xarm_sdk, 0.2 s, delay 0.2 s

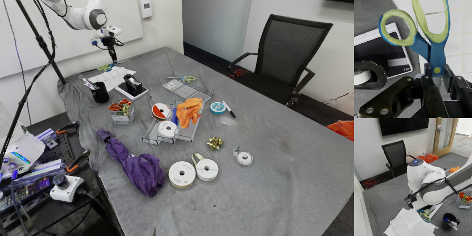R 542 402 139, -1 1 -100, 17 99 1, 21. Camera 269 -714 629, 39 62 -68, 82 -57 -6
arm.set_servo_cartesian([542.5, 402.2, 138.8, 179.6, -0.5, 170.2])
arm.set_gripper_position(200)

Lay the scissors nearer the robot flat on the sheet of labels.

arm.set_servo_cartesian([537.8, 468.5, 144.5, 180.2, 0.0, 176.1])
arm.set_gripper_position(3)
